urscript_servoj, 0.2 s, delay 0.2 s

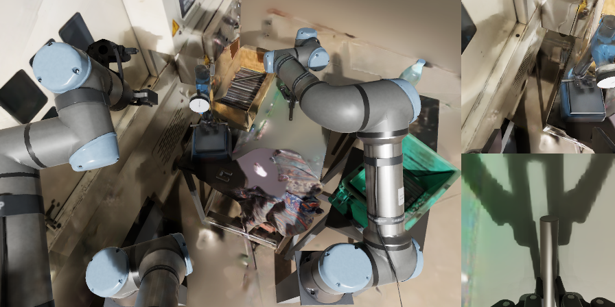R joints -80 -139 -64 -83 96 18, 710 -293 17, -30 5 -95, -17 -99 0, 15. L joints -75 -53 -112 -76 82 13, 375 230 436, 50 -1 -87, 0 -100 1, 88. Camera -106 -22 996, 50 1 -86, -1 -100 -2
servoj([-1.4006, -2.4280, -1.1177, -1.4554, 1.6689, 0.3215]) # right
rq_move(212) # right
servoj([-1.3074, -0.9283, -1.9539, -1.3201, 1.4350, 0.2193]) # left
rq_move(0) # left

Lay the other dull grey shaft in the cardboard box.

servoj([-1.4139, -2.3531, -1.0278, -1.6025, 1.7051, 0.4460]) # right
rq_move(255) # right
